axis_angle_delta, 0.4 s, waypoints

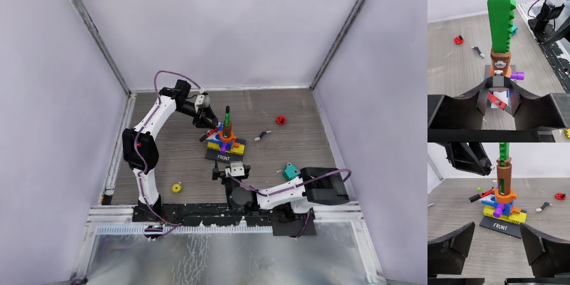R 164 -24 196, 99 10 0, 10 -99 -4, 88. L 339 28 231, -23 -93 -29, -97 24 0, 40. Camera -164 11 956, 49 2 -87, -1 -100 -3

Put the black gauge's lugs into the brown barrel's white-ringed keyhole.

right position: 0.1 -0.5 -0.7; rotation: -1.00 0.05 -0.07 2.1; gripper: 8.9
left position: -0.2 0.0 -0.1; rotation: -0.17 0.81 -0.56 0.8; gripper: 0.0
